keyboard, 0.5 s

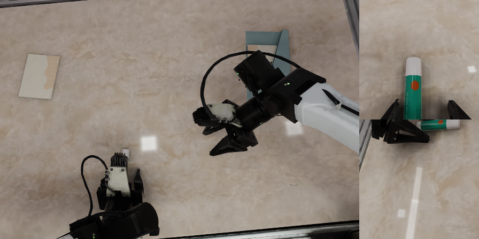R 61 647 113, -70 60 -40, -22 35 91, 52. L -145 733 46, 2 66 75, 100 1 -4, 51. Camera 752, -2 97 25, 100 2 0

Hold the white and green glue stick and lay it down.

R> x1 L> s1 x36
